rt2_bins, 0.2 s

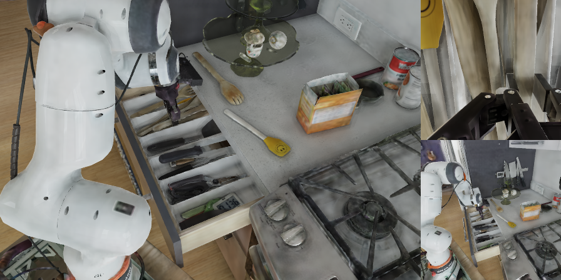R 486 273 -108, 2 -12 -99, -45 -89 10, 21. Camera -99 -367 762, 51 42 -75, 65 -76 1

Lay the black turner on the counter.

0 128 128 128 128 128 128 255
